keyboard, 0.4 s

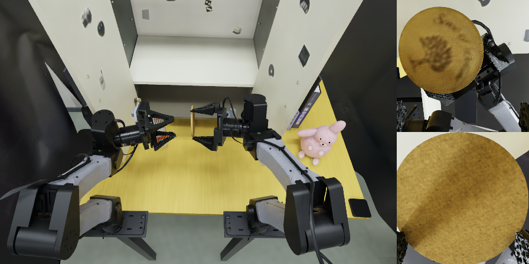R 7 618 426, -96 20 22, 5 82 -56, 89. L -68 610 408, 97 1 25, 3 -100 -6, 94. Camera 1033, 2 84 54, 100 -2 0

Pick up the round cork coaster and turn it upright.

R> d3 r6 w1 k1 e1 j1 x4 L> d13 f1 s1
